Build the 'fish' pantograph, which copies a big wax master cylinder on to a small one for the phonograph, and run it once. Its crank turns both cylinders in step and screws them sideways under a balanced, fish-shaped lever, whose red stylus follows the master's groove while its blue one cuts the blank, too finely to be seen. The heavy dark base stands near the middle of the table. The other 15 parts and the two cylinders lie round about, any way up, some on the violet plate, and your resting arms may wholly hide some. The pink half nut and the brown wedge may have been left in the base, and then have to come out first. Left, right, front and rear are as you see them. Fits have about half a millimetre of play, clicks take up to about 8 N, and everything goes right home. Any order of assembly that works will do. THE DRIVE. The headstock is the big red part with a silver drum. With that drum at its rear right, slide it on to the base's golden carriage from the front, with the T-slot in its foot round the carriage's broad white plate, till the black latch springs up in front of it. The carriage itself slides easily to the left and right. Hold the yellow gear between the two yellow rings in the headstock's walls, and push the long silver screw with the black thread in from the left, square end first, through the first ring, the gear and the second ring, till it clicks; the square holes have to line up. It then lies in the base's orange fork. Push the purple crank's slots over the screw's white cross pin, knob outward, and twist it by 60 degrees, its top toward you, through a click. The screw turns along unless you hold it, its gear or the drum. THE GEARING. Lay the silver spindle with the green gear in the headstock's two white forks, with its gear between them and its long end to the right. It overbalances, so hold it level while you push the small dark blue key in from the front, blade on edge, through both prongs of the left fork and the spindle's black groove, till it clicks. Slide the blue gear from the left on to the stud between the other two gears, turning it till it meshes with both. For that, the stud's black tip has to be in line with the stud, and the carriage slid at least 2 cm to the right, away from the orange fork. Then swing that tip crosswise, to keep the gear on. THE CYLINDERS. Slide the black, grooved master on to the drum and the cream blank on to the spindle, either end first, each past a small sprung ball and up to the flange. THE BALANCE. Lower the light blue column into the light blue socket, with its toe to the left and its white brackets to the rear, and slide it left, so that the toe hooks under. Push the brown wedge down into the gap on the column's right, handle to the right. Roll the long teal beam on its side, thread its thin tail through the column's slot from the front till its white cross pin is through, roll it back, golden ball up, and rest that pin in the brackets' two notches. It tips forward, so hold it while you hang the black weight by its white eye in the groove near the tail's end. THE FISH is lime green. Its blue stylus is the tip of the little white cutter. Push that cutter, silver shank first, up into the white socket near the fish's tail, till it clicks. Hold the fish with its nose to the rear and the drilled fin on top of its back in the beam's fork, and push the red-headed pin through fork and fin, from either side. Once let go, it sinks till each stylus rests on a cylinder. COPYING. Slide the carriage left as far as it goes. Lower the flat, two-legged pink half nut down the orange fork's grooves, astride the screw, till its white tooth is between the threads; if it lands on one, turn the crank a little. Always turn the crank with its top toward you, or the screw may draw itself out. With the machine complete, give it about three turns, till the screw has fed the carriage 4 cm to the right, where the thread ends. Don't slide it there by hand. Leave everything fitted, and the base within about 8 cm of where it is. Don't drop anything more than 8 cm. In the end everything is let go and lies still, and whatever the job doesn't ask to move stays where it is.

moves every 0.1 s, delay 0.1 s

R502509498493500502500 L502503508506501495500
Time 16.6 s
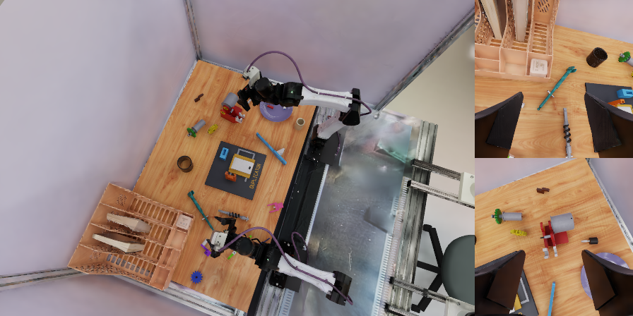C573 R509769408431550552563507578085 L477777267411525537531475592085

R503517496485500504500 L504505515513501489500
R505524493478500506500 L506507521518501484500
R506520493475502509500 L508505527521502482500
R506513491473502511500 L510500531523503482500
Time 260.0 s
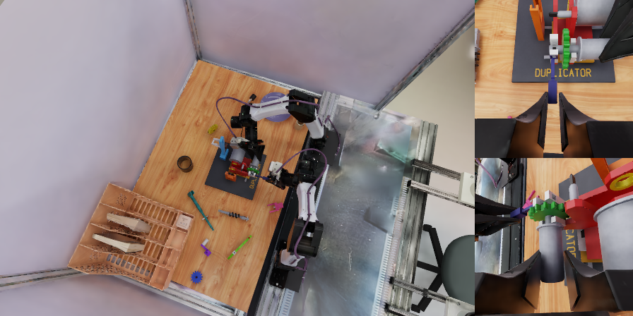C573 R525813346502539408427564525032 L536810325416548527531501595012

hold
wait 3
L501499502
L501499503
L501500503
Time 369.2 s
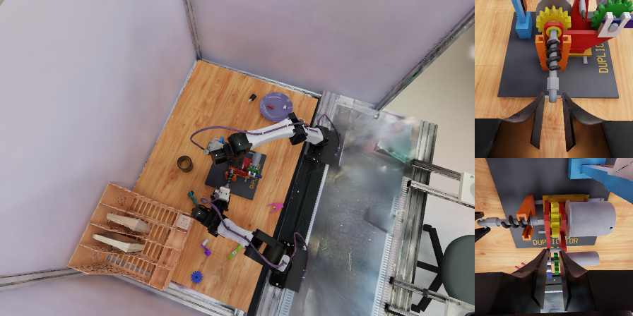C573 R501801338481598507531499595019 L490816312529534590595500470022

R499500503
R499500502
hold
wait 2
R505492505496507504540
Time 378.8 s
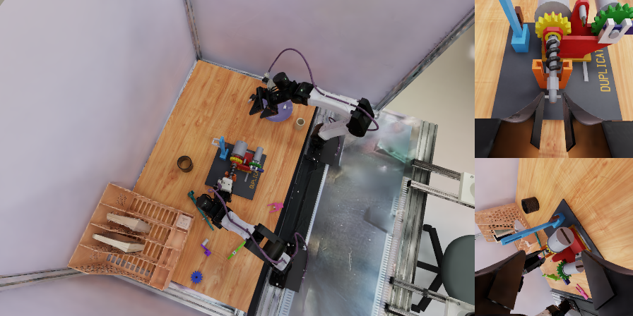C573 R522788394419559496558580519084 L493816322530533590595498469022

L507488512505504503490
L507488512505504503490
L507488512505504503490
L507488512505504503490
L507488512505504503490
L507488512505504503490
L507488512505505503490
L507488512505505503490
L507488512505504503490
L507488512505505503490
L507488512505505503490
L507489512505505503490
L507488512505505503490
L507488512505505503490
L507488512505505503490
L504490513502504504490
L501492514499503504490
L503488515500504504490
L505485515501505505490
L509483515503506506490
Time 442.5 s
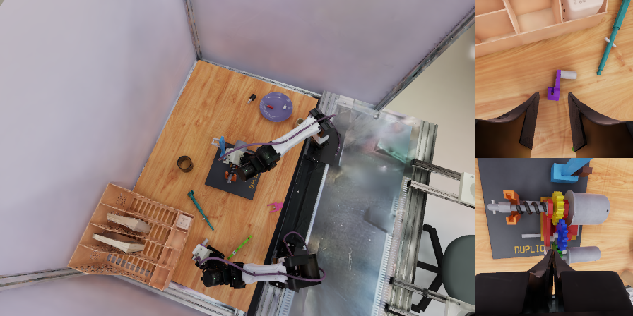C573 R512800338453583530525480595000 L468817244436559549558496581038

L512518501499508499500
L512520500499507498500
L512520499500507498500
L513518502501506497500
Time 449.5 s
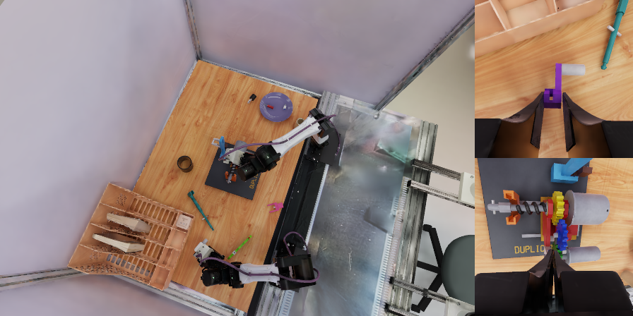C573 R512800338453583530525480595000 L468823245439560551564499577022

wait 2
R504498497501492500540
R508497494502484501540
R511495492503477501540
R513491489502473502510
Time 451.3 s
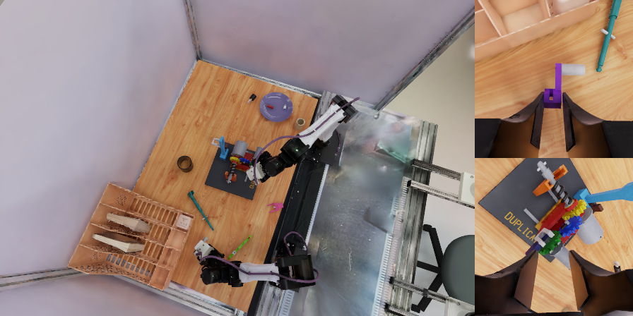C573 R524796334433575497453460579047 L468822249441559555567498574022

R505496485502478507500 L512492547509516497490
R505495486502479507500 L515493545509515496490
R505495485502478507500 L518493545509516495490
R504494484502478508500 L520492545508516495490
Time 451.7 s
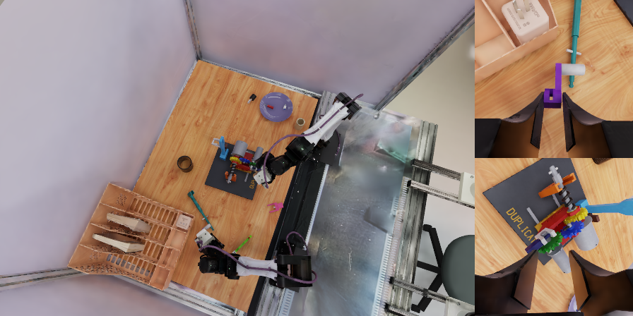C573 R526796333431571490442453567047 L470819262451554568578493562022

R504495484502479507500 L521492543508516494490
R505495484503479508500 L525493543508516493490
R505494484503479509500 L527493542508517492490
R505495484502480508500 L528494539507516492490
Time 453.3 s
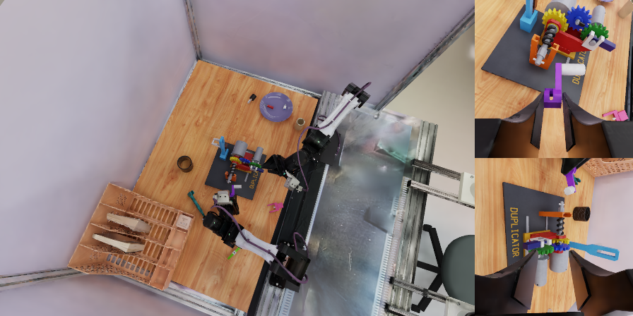C573 R534793329426554460437423512047 L498805307513534593596472497022

R507493484502482512500 L544491520503517489490
R506492483502483512500 L545490518503517489490
R506493484501485510500 L543492516502517489490
R506493484501486509500 L540492512501515490490
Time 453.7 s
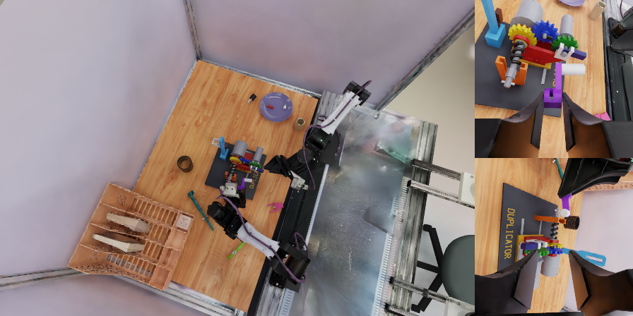C573 R536793328426549453445417500047 L509801314530528591592468480022

R506493485500487508500 L534493509500513491490
R505494486500489507500 L531495506500511491490
R505495486499490506500 L528497504499510492490
R504496487498491504500 L521499501498507493490
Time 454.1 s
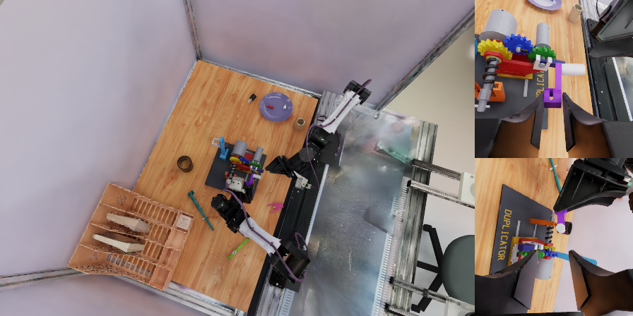C573 R537792327426545450451413494047 L517798318542524587588465468022

R503497488498493503500 L518499501498506494490
R503497488497494502500 L517499500498505494490
R502497489497494501500 L518500500498506494490
R502498490497495500500 L518500500498506494490
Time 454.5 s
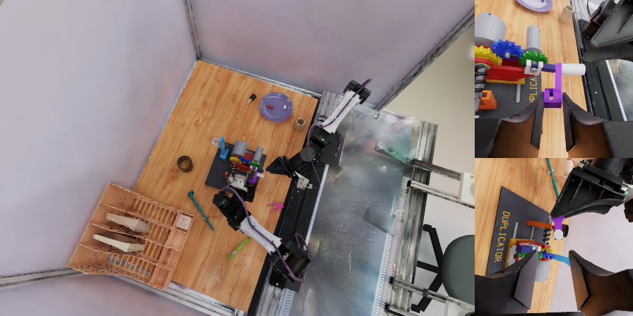C573 R537791326427543447453412492047 L520797319547523586585463463022

R502500493498496500500 L518500500498506494490
R501501497 L518500500498506494490
R500502499 L515501499498505494490
L512501498498503495490
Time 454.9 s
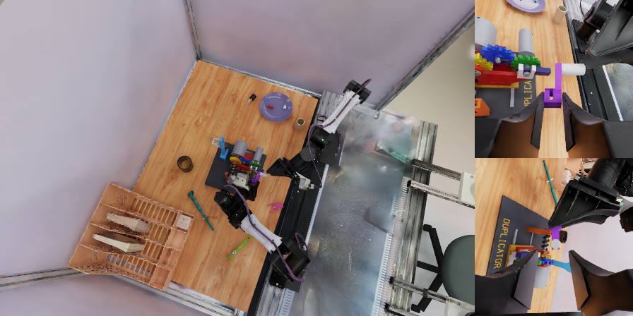C573 R538791324429542443454412492047 L523797320550521584583462459022

L510502497498502495490
L509502497498502496490
L509502497498502496490
L508503498498502497490
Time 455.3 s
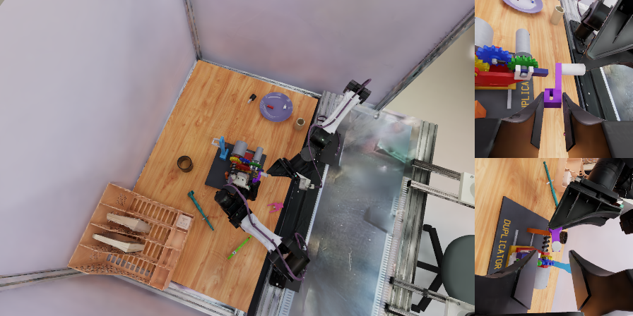C573 R538791323430542443454412492047 L524796320551521583582460459022

L508503498498502497490
L506503497498501497490
L504503497498501498490
L503503497
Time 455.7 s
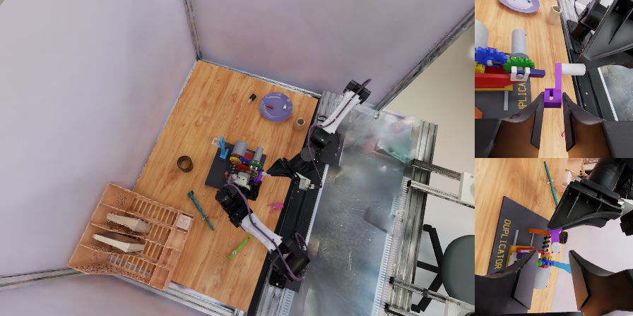C573 R538791323430542443454412492047 L525796320553520582581459458022

L502503498
L501502499
hold
hold
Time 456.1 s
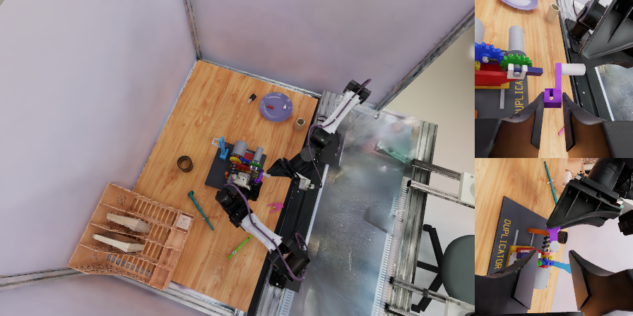C573 R538791323430542443454412492047 L526797319554521582580457458022

hold
R492502499500501499500
R486504497499501498500
R483503497
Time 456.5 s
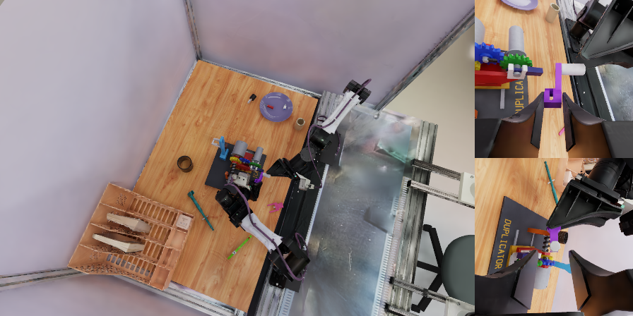C573 R537792323430543443453412491047 L526797319554521582580457458022

R482497496497501500500
R485491494496500502500
R486488492495499503500
R489486493495499503500
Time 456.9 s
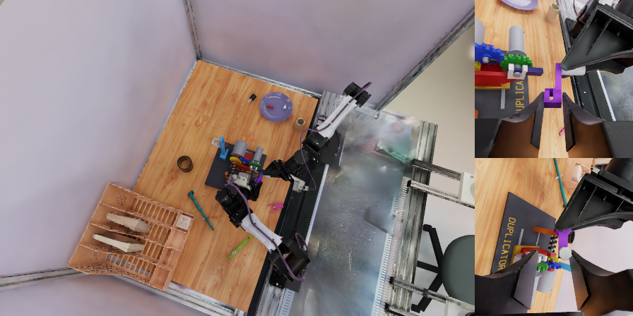C573 R534797323431547446449414490047 L526797319554521582580458458022

R488486494496499503500
R488486494496499503500
R487487494496499504500
R487488494496500504500
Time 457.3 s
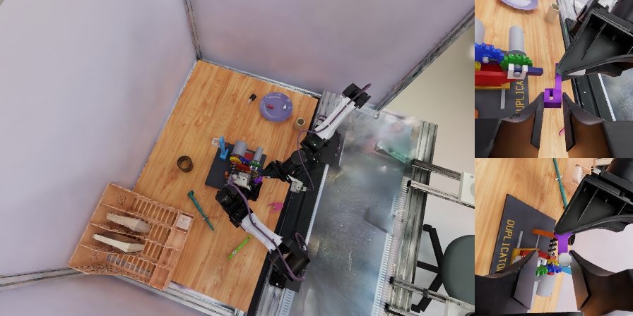C573 R532798323431547445449415490047 L526797319554521582580458458022

R489486494496500504500
R492486495496500503500
R493485496496500503500
R494484497496500503500
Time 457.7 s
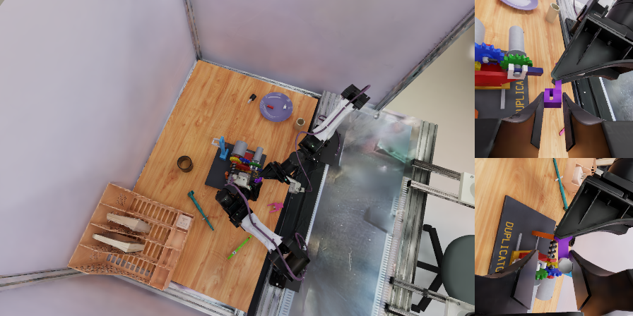C573 R530799322431547445449414491047 L526797319554521582580458458022

R493484497496500503500
R494484497496500503500
R495486497497500503500
R497492498
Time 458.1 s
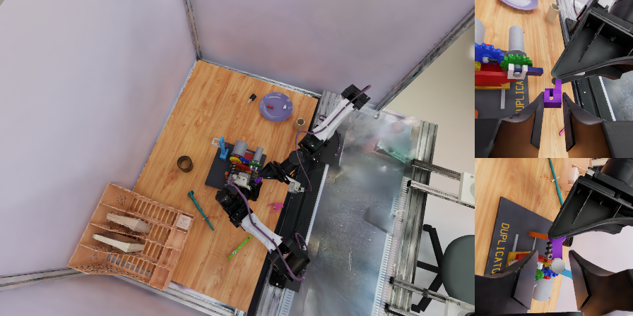C573 R529796321430545444450413493047 L526797319554521582580458458022

R499497499
hold
R500500501500500500460
R500500501500500500460
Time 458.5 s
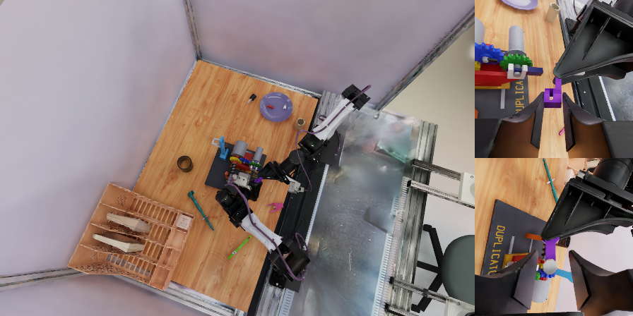C573 R529795321430543443452413494041 L526797319554521582580458458022

R500500501500500500465
R500499500500500501486
R500499500500500501487
R500499500500500501487
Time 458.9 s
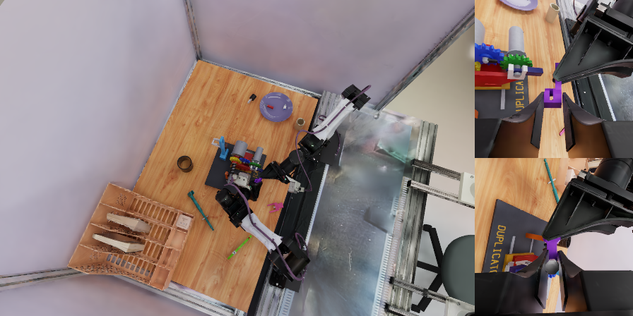C573 R529795321430544443451413493014 L526797319554520582580458458022

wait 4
L500501500500499500514
L500501500500499500511
L500501500500499500510
R501502501 L499498501
R502504502 L498497501
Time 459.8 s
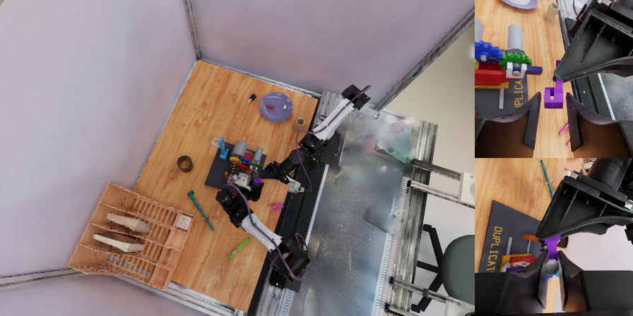C573 R528794321430542442453412494014 L527798319554520582580457458033

R502505502 L498498501
R502505502 L495495497
R501505502 L492492493
R501506502 L484485484
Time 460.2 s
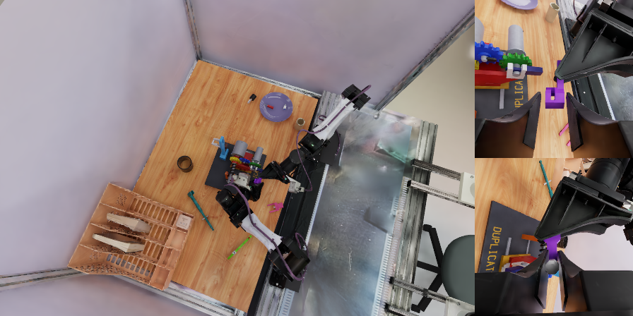C573 R528793321429541442453412494014 L527798319554520582580457458033

R501506502 L476477478
R501506502 L479477481
R501505502 L491485486
R502505500 L502497491500503497500
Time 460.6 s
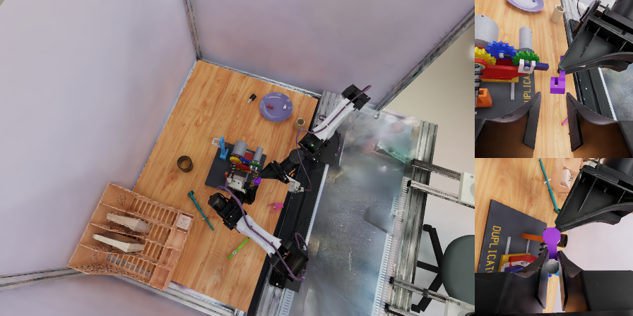C573 R528793321429541443453412494014 L520793315551522583583460460033

R502504500 L504498495500503496500
R502503499 L501495498502502497500
R501503499 L499492500503502498500
R501502499 L499491500503501499500
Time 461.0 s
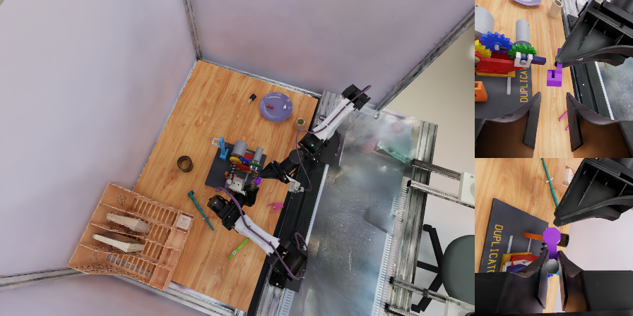C573 R528794321429543443452412493014 L521794313553523582581457460033

L499493501
L500497500
hold
hold
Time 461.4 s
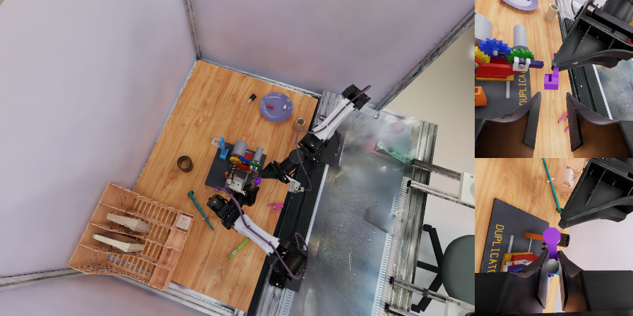C573 R528795321430543443452412493014 L521792313554521582580457458033

hold
hold
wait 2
L493499498495497495527
L488499496490493490527
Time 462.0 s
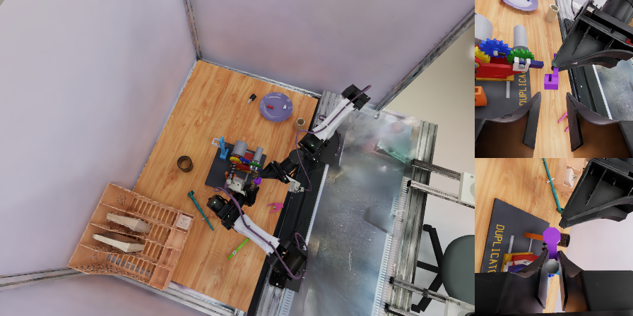C573 R528795321430543443452413493014 L521792313554520582580457458036

L483498494486490486520
L484500493482489482500
L485502492480488480500
L485504492478488480500
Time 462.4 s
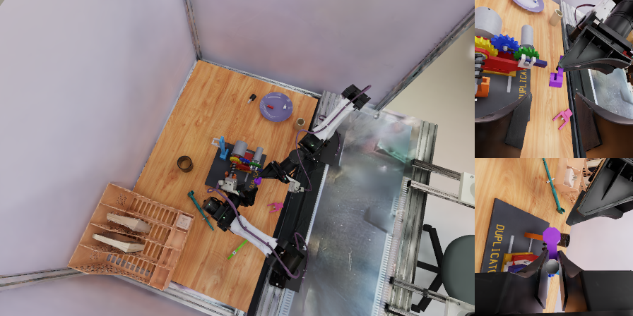C573 R528795321430543443452413493014 L516789312550521584577445468059

L485505490478487480500
L484505490478487479500
L485505490478486479500
L485505490478486479500
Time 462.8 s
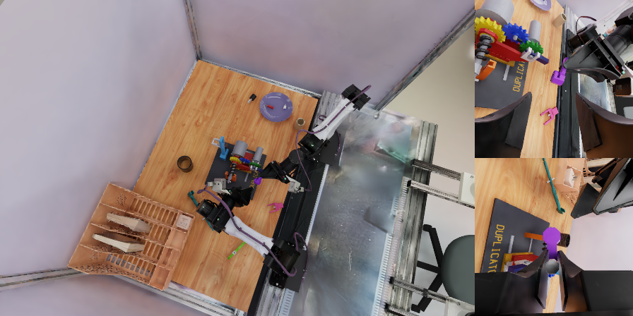C573 R528795321430543443452413493014 L510787310544525586568428485059

L485504490478486479500
L484504489478486479500
R488493497498508499490 L484504489478486478500
R477488495497516499490 L486505488479486478500
